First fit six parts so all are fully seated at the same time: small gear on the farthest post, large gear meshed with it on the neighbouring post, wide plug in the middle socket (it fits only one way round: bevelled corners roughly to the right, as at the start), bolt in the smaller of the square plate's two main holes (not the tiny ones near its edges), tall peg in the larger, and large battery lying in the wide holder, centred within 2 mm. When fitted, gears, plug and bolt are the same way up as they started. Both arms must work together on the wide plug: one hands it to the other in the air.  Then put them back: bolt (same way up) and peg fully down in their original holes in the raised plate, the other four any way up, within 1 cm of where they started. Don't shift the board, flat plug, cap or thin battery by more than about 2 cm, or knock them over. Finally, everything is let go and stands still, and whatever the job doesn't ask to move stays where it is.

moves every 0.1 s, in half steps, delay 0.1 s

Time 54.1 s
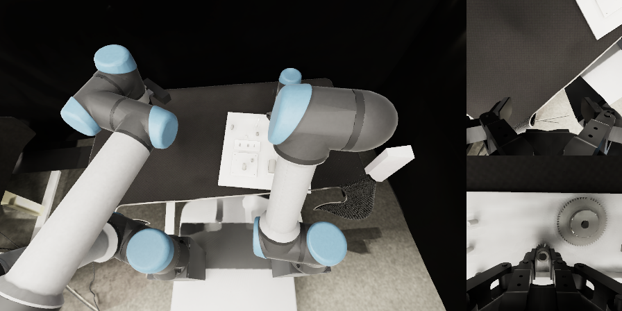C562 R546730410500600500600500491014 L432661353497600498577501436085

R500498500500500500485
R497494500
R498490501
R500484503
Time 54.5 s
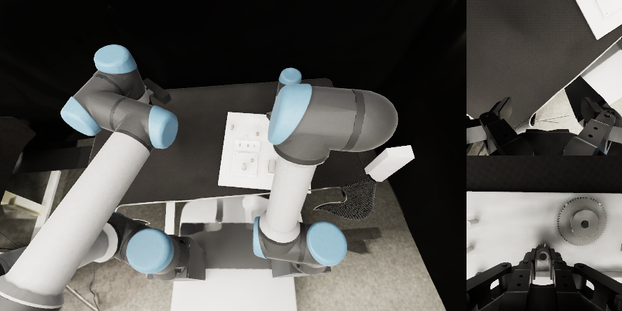C562 R546730410500600499600500491014 L432661353497600498577501436085

R501480502
R501484502
R501490502
R501496504
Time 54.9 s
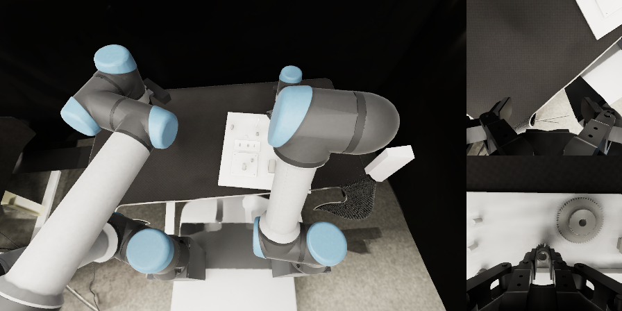C562 R546727410500600499600500491014 L432661353497600498577501436085

R501496504
hold
hold
hold
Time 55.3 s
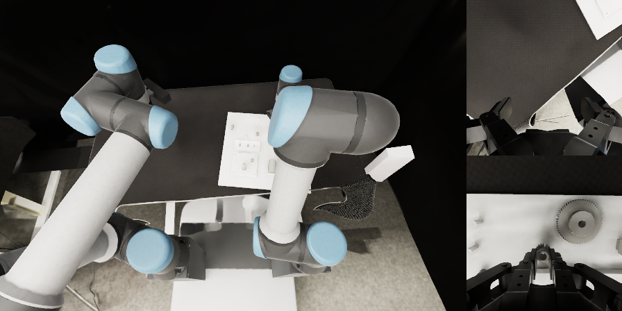C562 R546727411500600500600500491014 L432661353497600498577501436085

R475494517
R418480551
R364468576
R368470565
R425486531
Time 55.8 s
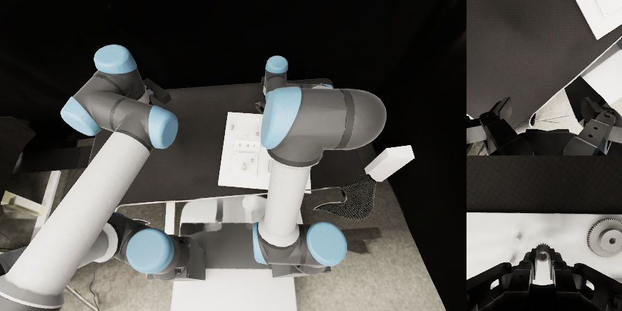C562 R531722420500600500600500491014 L432661353497600498577501436085

R477500506
R499506498
R499506498
R499506498
R499504498
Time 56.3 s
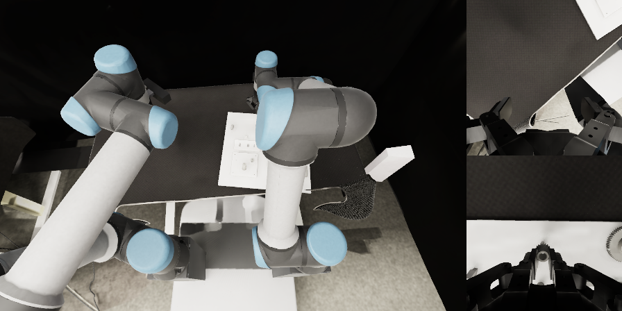C562 R525721423500600500600500491014 L432661353497600498577501436085

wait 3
R499506498
R499508498
R500510500
R500510500
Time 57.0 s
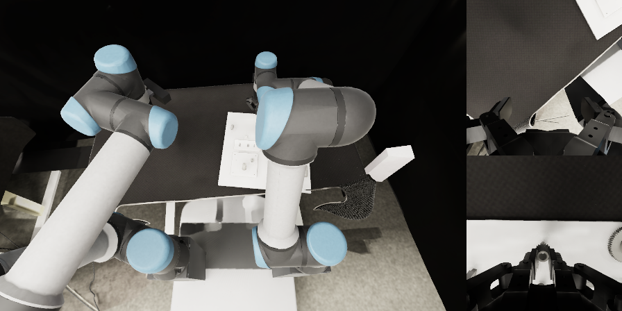C562 R525722423500600500600500491014 L432661353497600498577501436085

R502508499
R500506497
R500506497
R502506499
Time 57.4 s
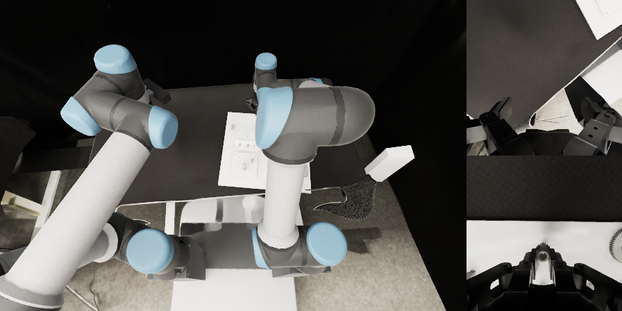C562 R525723422500600500600500491014 L432661353497600498577501436085

R502508499
R500508500
R502508499
R502504499
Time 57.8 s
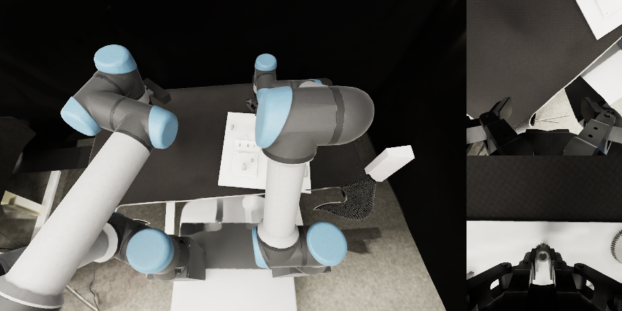C562 R525724422500600500600500491014 L432661353497600498577501436085

R502504499
R500506500
R500506500
R502506499
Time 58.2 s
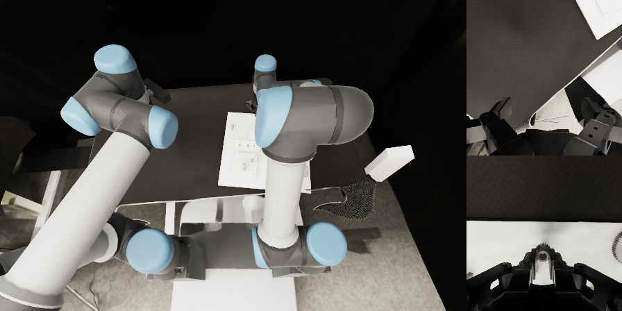C562 R524725422500600500600500491014 L432661353497600498577501436085

R502506499
R502506499
R502504499
hold
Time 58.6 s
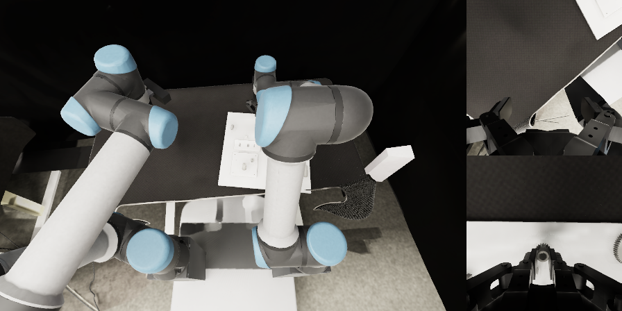C562 R524726422500600500600500491014 L432661353497600498577501436085

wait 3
R500506500
R500512500
R500512500
R500512500
R500512500
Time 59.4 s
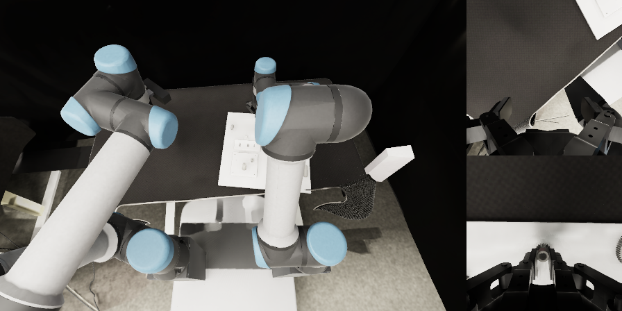C562 R525728422500600500600500491014 L432661353497600498577501436085

R500512500
R500510500
R500508500
R502506499
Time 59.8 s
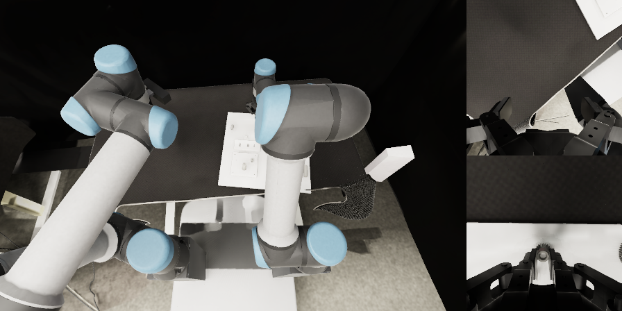C562 R525730422500600500600500491014 L432661353497600498577501436085

hold
hold
hold
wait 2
R500500500500500500514
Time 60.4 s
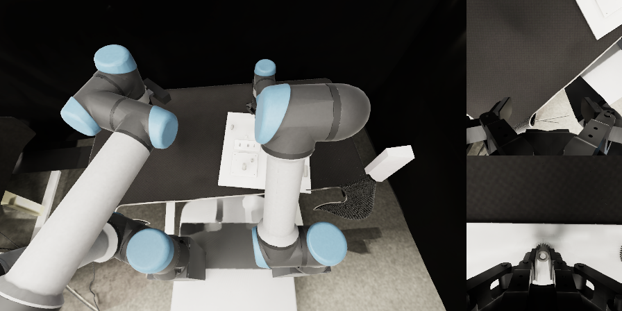C562 R525730422500600500600500491014 L432661353497600498577501436085

R500500500500500500510
R502500499500500500510
hold
R500488500500500500521
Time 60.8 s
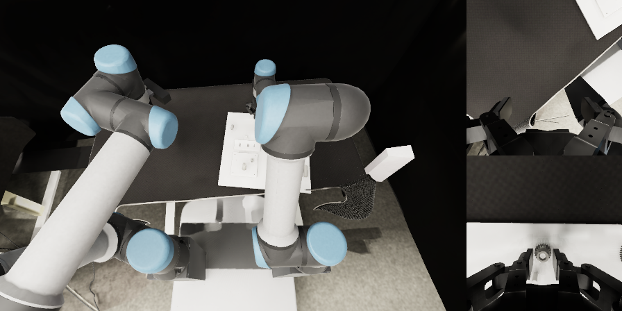C562 R525730422500600500600500491024 L432661353497600498577501436085

R498474501500500500521
R498468501500500500520
R500478503502500499508
R498486504
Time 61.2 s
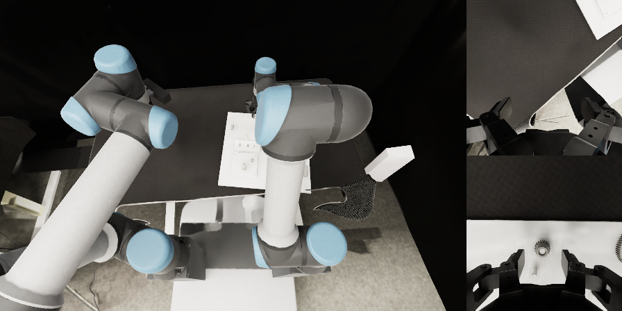C562 R525727422500600499600499491046 L432661353497600498577501436085

R498492504
R498492504
R498492504
R498492504
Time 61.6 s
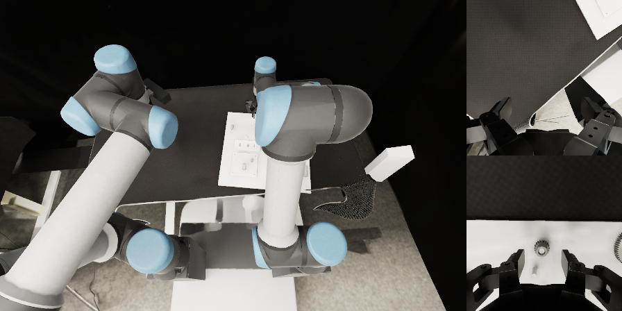C562 R525727422501600499600499491045 L432661353497600498577501436085

R498494501
R498496501
hold
hold
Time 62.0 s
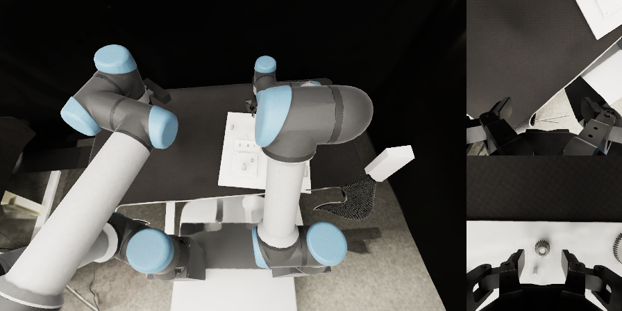C562 R525726422501600500600499491045 L432661353497600498577501436085

hold
R544500501
R641498499
R724498488
R706500478
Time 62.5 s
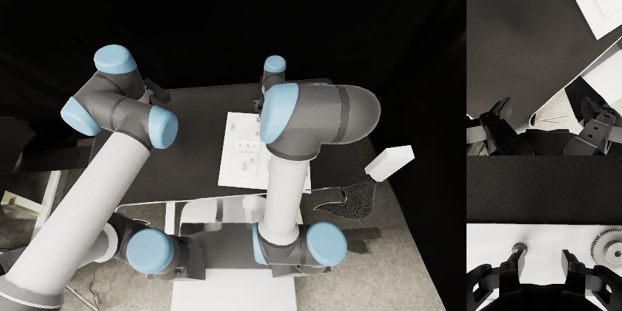C562 R539726422501600500600499491045 L432661353497600498577501436085

R609502483
R531502494
hold
hold
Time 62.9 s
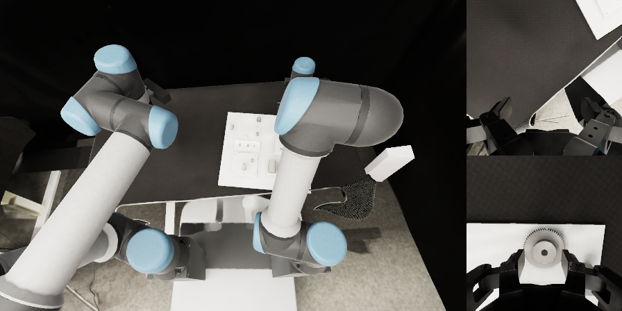C562 R559726420501600500600499491045 L432661353497600498577501436085

hold
R502510499
R502524499
R502530499
R502522499
R502512499
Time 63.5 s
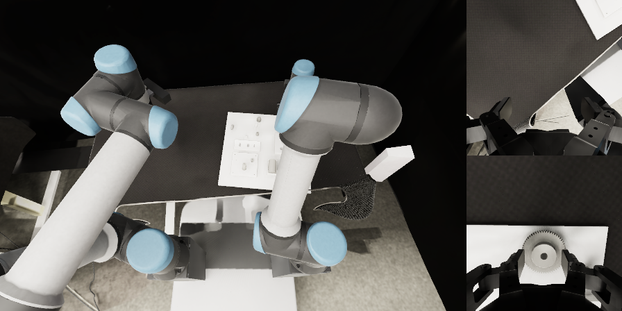C562 R559729420501600500600499491045 L432661353497600498577501436085

R502508496
R502506496
R500506497
R502504499
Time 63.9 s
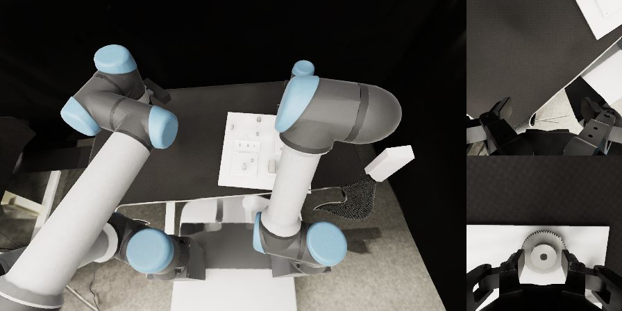C562 R559729420501600500600499491045 L432661353497600498577501436085

hold
hold
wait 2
R500500500500500500460
R500500500500500500460
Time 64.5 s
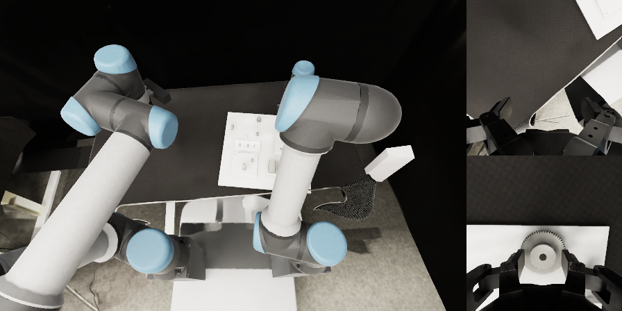C562 R559730420501600500600499491045 L432661353497600498577501436085

R500500500500500500460
R500500500500500500469
R500500500500500500469
R500500500500500500469
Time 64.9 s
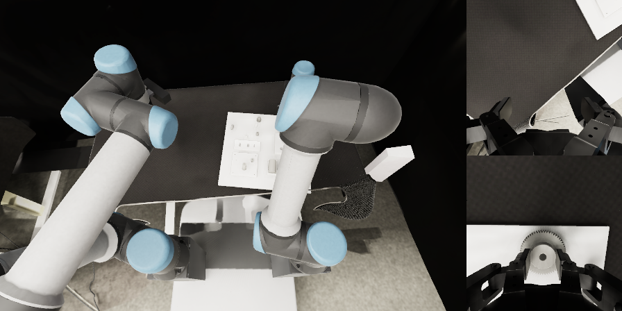C562 R559730420501600500600499491031 L432661353497600498577501436085

R500496500
R500492500
R500480500
R500468503
R501460504
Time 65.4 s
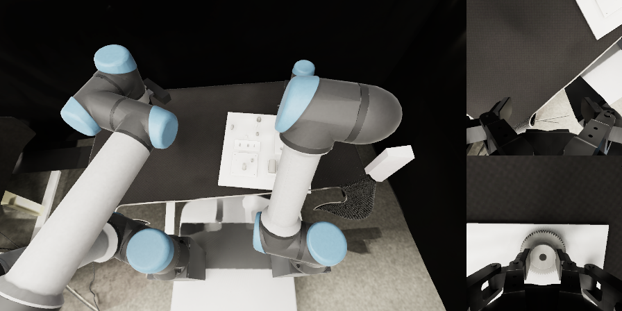C562 R559728419501600499600499491031 L432661353497600498577501436085

R501466504
R501478504
R501488504
R501492504
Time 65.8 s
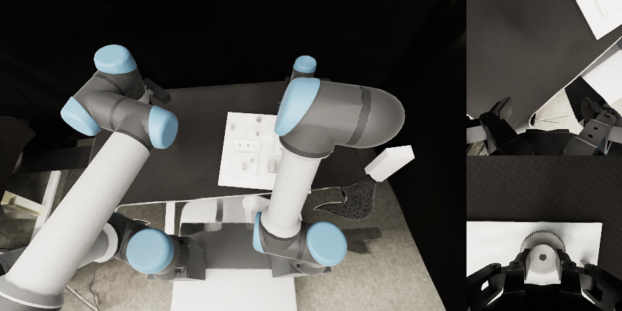C562 R559724420501600499600499491031 L432661353497600498577501436085

R500492503
R500494503
hold
hold
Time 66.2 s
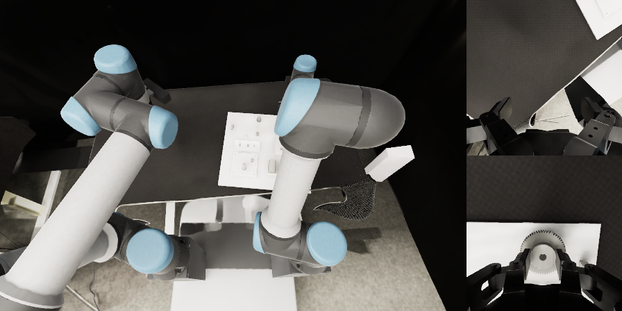C562 R559723420501600500600499491031 L432661353497600498577501436085

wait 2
R451498495
R344492482
R253486460
R271488451
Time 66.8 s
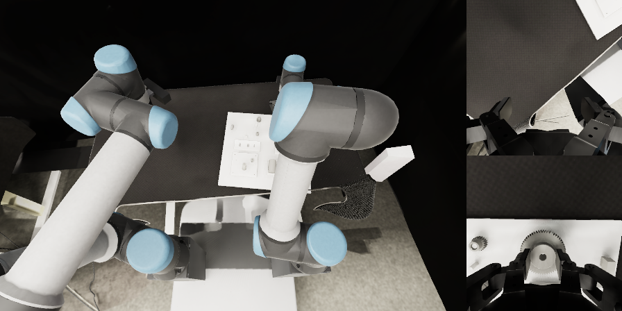C562 R543722418501600500600499491031 L432661353497600498577501436085

R379494468
R467498490
hold
hold
